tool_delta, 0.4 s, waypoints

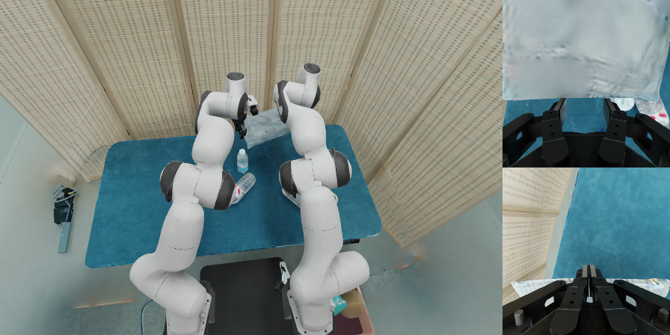R 219 978 960, -8 98 18, 40 20 -90, 1. L -48 984 847, 2 100 0, 41 -1 -91, 45. Camera 1217, 1 84 55, 100 -1 0

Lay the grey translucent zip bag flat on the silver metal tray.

R526544504501498497499 L541552514501501498499
